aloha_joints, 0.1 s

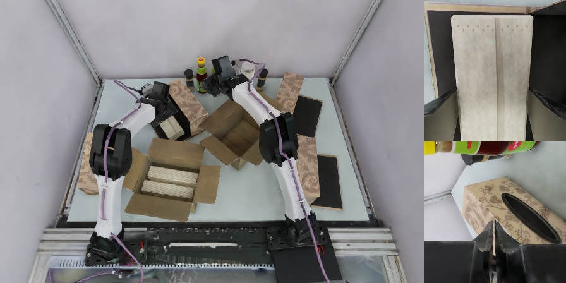R joints 22 138 126 -28 -1 74, 591 -31 159, 72 30 -63, -45 -48 -75, 0. L joints -19 134 104 -28 -19 -45, 535 149 39, 59 12 -80, 46 -86 21, 71. Camera -139 -14 951, 50 -3 -86, -8 -100 -1
[-0.338, 2.333, 1.817, -0.488, -0.324, -0.792, 0.84, 0.378, 2.404, 2.199, -0.488, -0.012, 1.292, 0.00]

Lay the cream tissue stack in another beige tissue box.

[-0.343, 2.337, 1.817, -0.483, -0.327, -0.796, 0.97, 0.378, 2.404, 2.199, -0.488, -0.012, 1.292, 0.00]
